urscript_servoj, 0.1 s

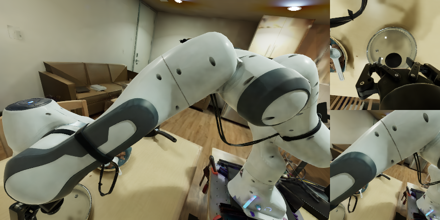R joints 44 50 -16 -84 16 133 19, 615 372 66, 0 0 -100, -8 100 0, 88. Camera 295 514 554, 25 -89 -39, -92 -34 20
servoj([0.7621, 0.8786, -0.2749, -1.4652, 0.2806, 2.3151, 0.3279])
rq_move(0)

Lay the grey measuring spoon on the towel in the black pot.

servoj([0.7672, 0.8487, -0.2805, -1.4830, 0.2754, 2.3018, 0.3288])
rq_move(1)
